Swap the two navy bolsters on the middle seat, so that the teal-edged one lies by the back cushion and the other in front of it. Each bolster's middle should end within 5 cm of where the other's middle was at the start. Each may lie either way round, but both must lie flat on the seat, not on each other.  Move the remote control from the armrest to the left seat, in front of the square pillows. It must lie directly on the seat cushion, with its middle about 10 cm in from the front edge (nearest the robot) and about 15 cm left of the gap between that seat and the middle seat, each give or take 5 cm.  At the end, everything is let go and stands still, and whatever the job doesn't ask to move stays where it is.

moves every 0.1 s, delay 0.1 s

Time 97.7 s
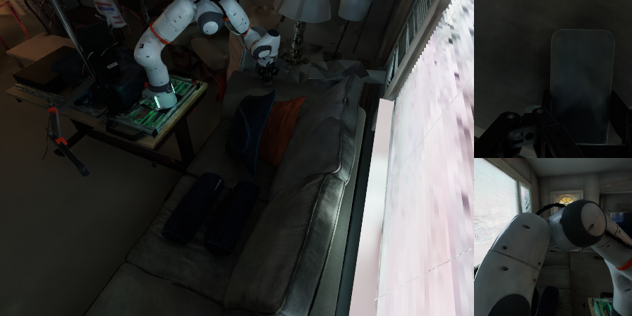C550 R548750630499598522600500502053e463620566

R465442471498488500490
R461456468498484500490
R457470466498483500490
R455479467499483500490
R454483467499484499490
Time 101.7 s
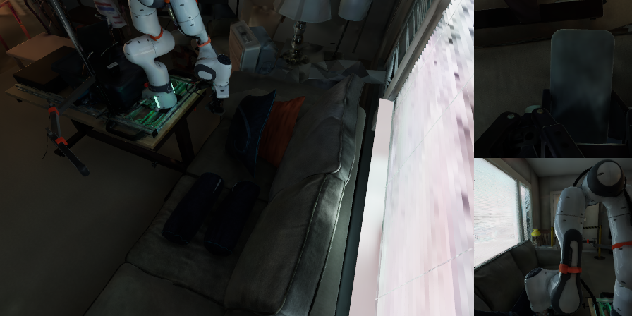C550 R466750547480597512551500586053e422586541

R494508452498490497490
R497506460499492497490
R497510460499491497490
R498515459499490497490
R497519455499488497490
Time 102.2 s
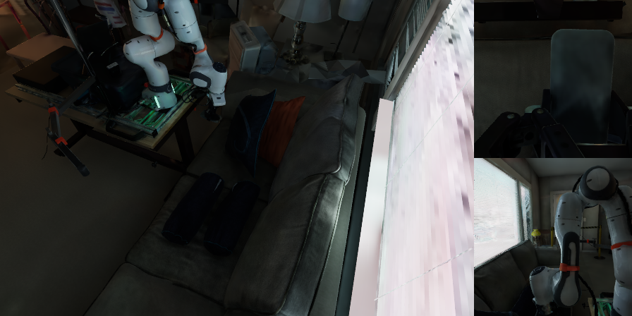C550 R460754535479597510544500590053e422588535

R502516462499491497490
R503522463499493498490
R505527464499494498490
R504533462498494498490
R506528468498495498490
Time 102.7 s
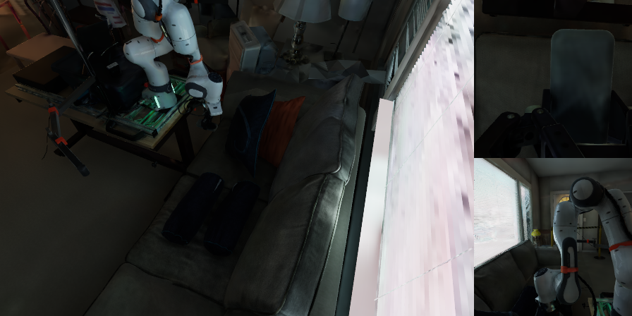C550 R455762524479597509537499593053e425593526

R507533471498496498490
R509537474498497498490
R509540473498498498490
R510535476498498498490e529533486
R511533479497498498490e528532489
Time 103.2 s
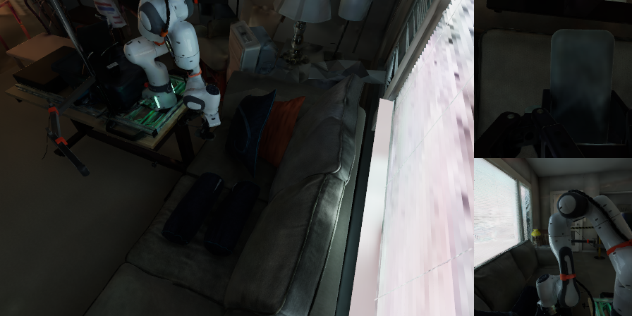C550 R452774518479597510535498594053e433603518

R512530481497498498490
R513526483497498498490
R513522484497498498490
R513518484497498498490
R513514485498498498490
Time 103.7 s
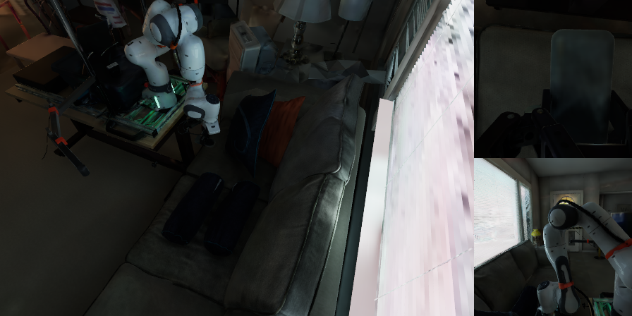C550 R451784515479597509534498594053e441613514

R513511486498499498490
R513510486498499498490e508511499
R512509486497499498490e508510499
R512509487497499498490
R512507488498498498490
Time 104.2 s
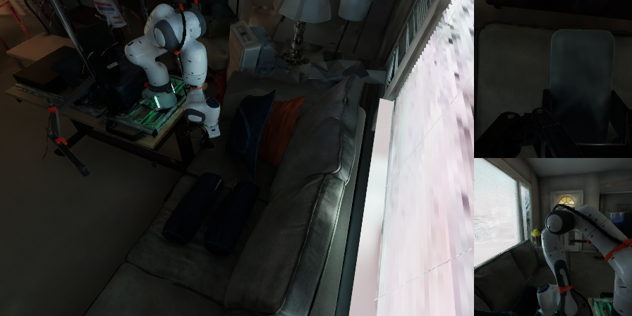C550 R451789514479597509534499594053e444618513

R513504489498499498490
R513502489498499498490
R513500489498499497490
R513499489498499497490
R513498490498499497490
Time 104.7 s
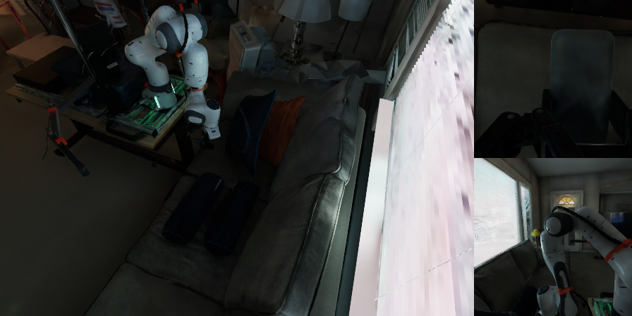C550 R452791513479597509534499594053e445620513

R510498491
R507498494
R503499497
hold
hold
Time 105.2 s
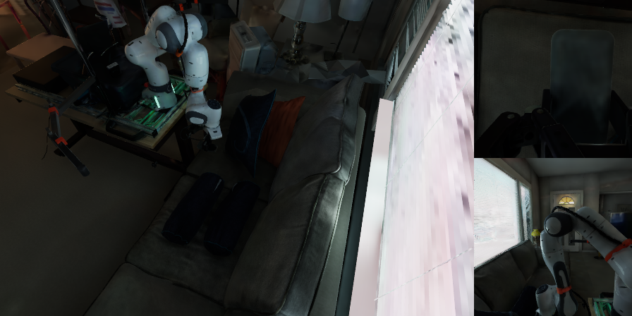C550 R455790511481598507533499594053e445620513

hold
hold
R498514498
R497529496
R497531496
R498542496
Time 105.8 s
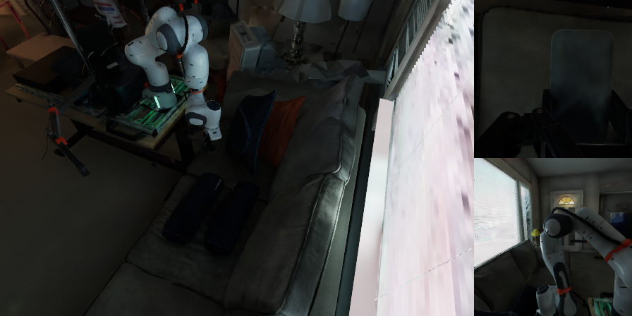C550 R454793510481598508534499594053e446622512

R500545497
R501539497
R502538498
R503534498
R503530498
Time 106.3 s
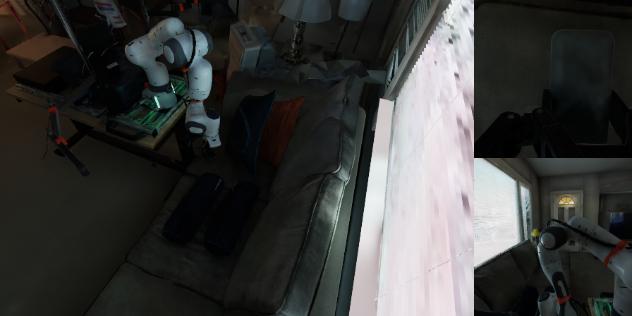C550 R453805509482598509534498594053e450634509

R503526498
R502522498
R502519499
R502516499
R502515499
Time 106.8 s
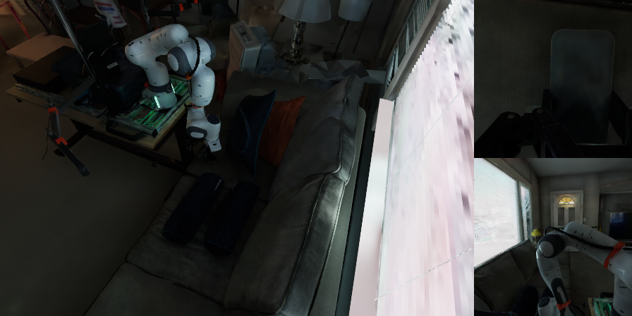C550 R453813509482598509533498594053e452642508

R502514499
R501514499
R501511500
R501508500498500501520
R501506500498500501520
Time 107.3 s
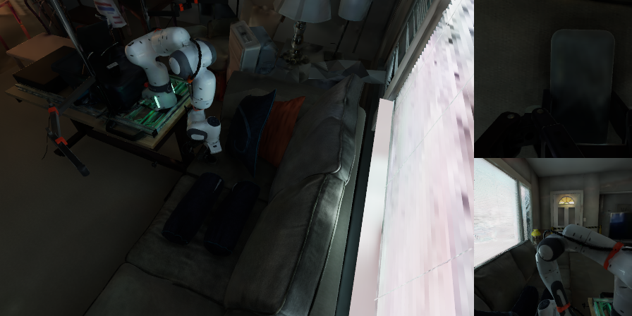C550 R453816509482598509533498594053e453646508

R501504500498500501520
R501504500499500501513
R501504500
R500504500
R499503500
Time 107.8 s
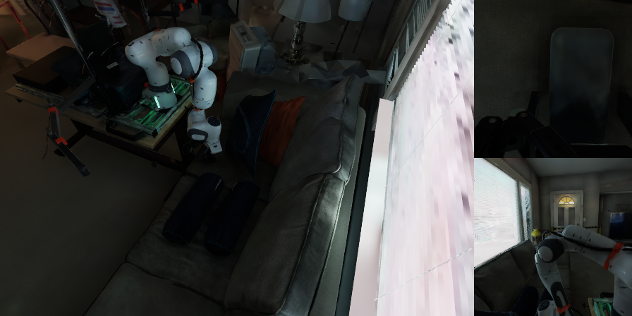C550 R454817509482598508533499594073e454646509

R499502500
hold
hold
hold
hold
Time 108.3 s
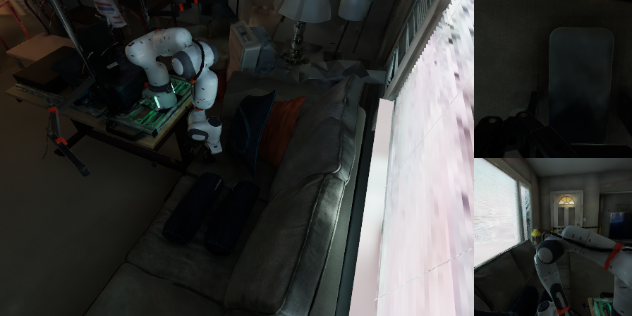C550 R454818509481598507534500594073e455647510

hold
hold
hold
hold
R500481500
R500463500
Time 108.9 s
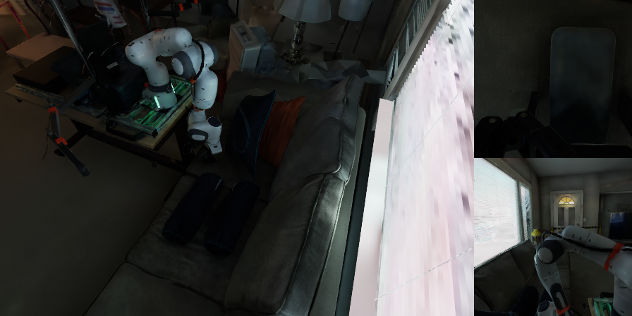C550 R454818509481598507533500594073e454646510

R499444500
R497428500
R494414499
R493430502
R491425502
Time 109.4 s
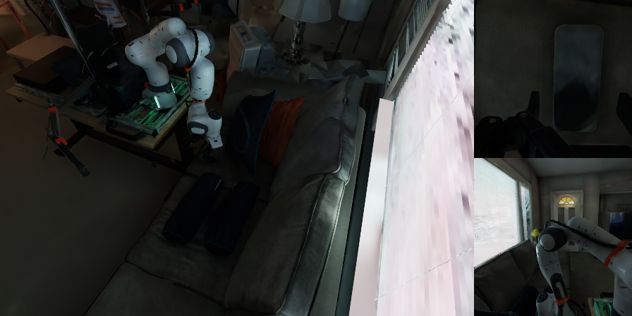C550 R455802507482598506534500594073e450632511

R489422502
R489414501
R490431500
R489426498
R488423499
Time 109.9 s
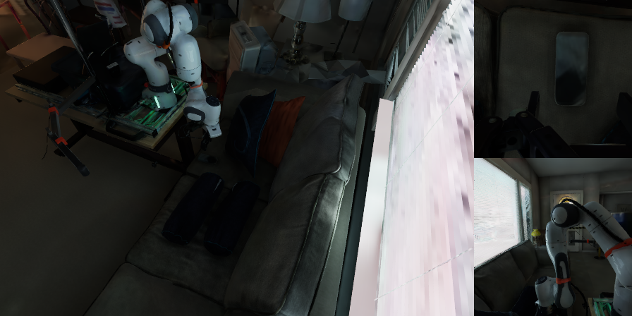C550 R455779505482598507533499594073e434609512

R490415500
R489408497
R487428497
R485452499497499502500
R485475502497499502500
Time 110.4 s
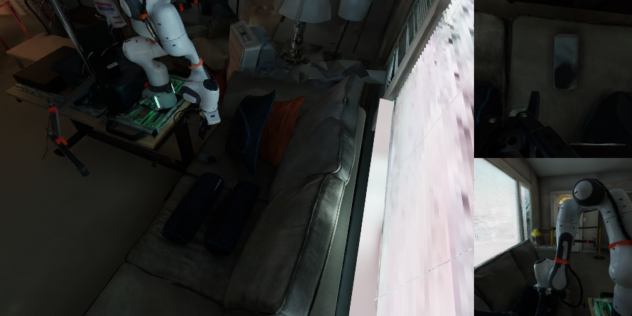C550 R455754503482598509534498594073e416591523

R489490505
R493495503
R495496501
R497495499
R498495499
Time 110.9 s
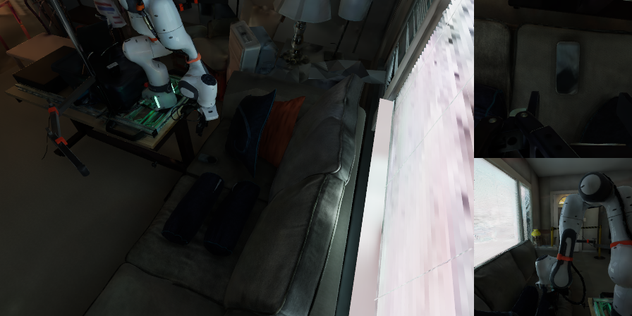C550 R452751505481598508533499594073e413587528

R499496499
R499497499
hold
hold
hold
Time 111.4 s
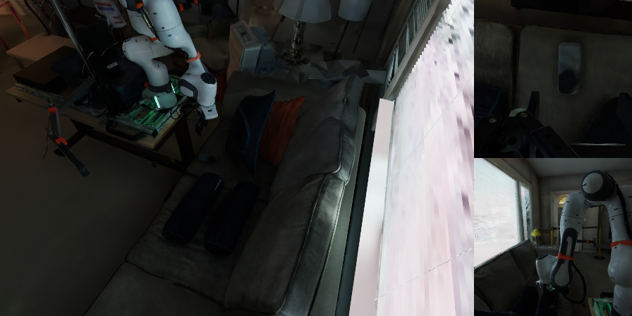C550 R452749504481598507533500594073e412586530

hold
hold
hold
hold
hold
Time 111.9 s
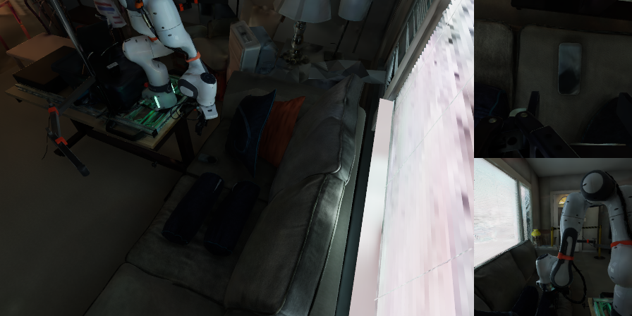C550 R452749504481598507533500594073e412586530

hold
hold
hold
hold
hold
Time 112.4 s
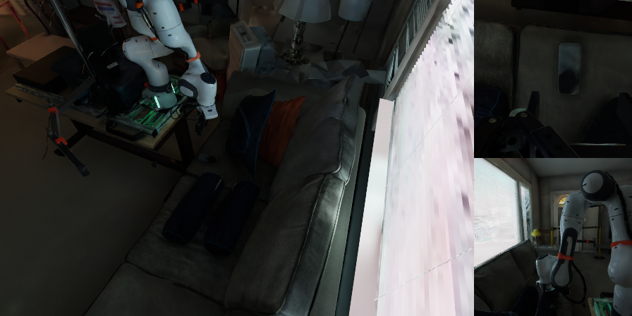C550 R452749504481598507533500594073e412586530

hold
hold
hold
hold
hold
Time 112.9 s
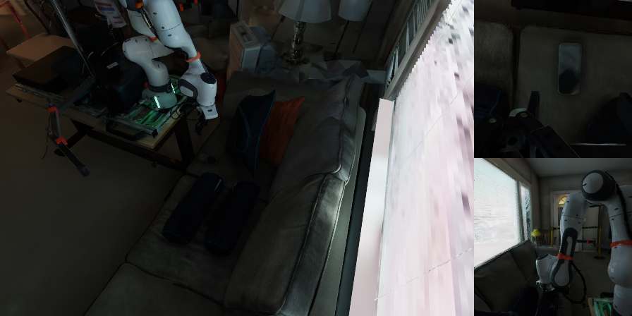C550 R452749504481598507533500594073e412586530

done
